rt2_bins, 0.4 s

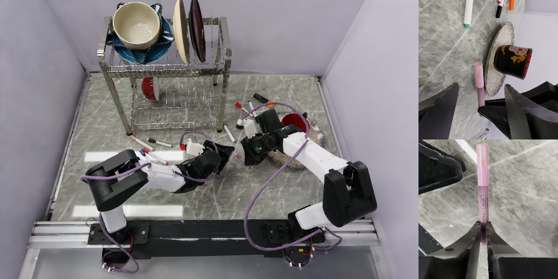R 244 -146 83, 18 51 -84, 69 -67 -27, 10. L 268 -74 89, 79 -43 -44, 32 -32 89, 61. Camera -172 20 956, 50 -3 -87, -1 -100 2

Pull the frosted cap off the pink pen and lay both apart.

0 128 128 128 128 128 128 255 132 124 123 126 131 129 81
